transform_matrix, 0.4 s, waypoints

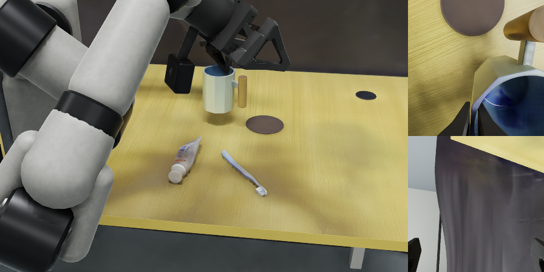R 275 -253 420, 78 0 -63, 0 100 -1, 89. L 492 312 142, 17 -22 -96, -79 -62 0, 6. Camera -72 -852 685, 34 80 -50, 92 -39 0
right matrix: -0.629 -0.003 0.777 0.275 -0.007 1.000 -0.002 -0.253 -0.777 -0.007 -0.629 0.420; gripper: 0.089
left matrix: 0.594 -0.786 0.173 0.492 -0.754 -0.619 -0.220 0.312 0.279 0.000 -0.960 0.142; gripper: 0.006

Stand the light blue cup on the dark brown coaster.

left matrix: 0.817 -0.519 0.250 0.526 -0.497 -0.855 -0.150 0.298 0.291 -0.002 -0.957 0.145; gripper: 0.000
